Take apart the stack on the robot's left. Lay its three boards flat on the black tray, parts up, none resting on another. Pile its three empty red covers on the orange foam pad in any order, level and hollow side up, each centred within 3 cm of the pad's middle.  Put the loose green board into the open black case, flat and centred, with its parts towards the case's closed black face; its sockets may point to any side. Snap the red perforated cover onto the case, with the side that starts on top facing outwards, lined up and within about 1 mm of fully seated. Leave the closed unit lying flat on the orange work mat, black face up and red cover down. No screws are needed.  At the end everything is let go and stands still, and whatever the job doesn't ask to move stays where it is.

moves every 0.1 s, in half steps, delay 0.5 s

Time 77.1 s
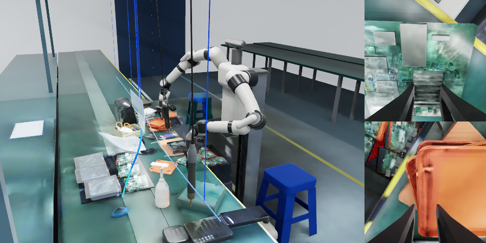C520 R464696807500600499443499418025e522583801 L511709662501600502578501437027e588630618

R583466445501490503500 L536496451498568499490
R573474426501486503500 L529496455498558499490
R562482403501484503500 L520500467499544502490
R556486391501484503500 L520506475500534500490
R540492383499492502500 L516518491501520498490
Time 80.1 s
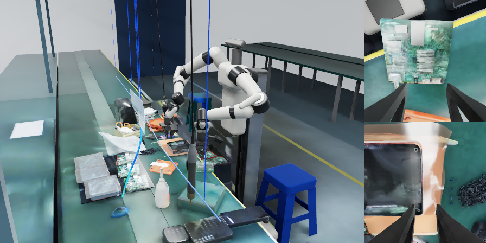C520 R478692702499600501407500464025e501605772 L526694643502600501496501400044e588607609

hold
hold
R502514501 L503500499501492498500
R504528501 L504500499502484494500
R506550502 L508498496502468488500
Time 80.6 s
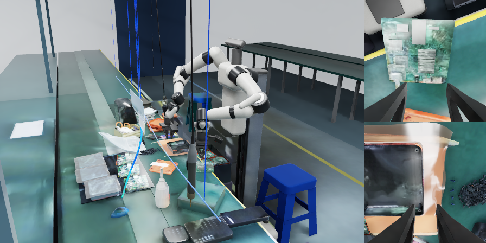C520 R479692701500600501406500465025e501606772 L526694644501600501496501400044e588607609

R506562500 L510498491504456484500
R507558498 L512496490504442478500
R508544496 L515498488505430474500
R502528494 L515496493506422470500
R501520496 L519496490506420470500
R499510496 L520496492511420470500
R499504497 L522498491511420468500
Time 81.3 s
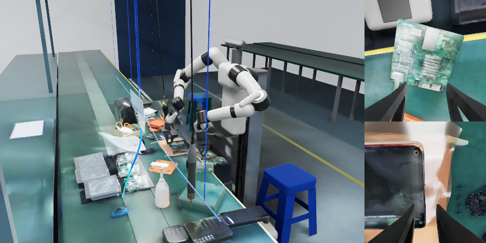C520 R479701702500600502406501466025e501611771 L528693646510599507523504403044e588604609

R498502495497496501475 L520498490515420469493
R497502497497496501475 L520498492516420472493
R498502499499498502488 L516498491520420473500
L517498493522420474500
L517502493526420475500
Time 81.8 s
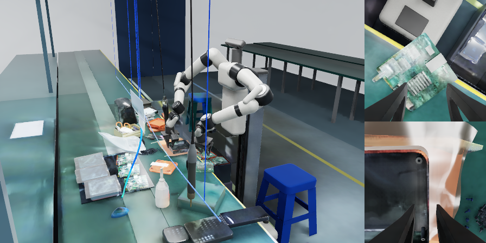C520 R480707702501600502406502466025e502615770 L531691647524592529581497441044e591597609

L519502494528420476500
L520508490530420477500
L523510489533422478500
L527516490535424479500
L526518492539426480500
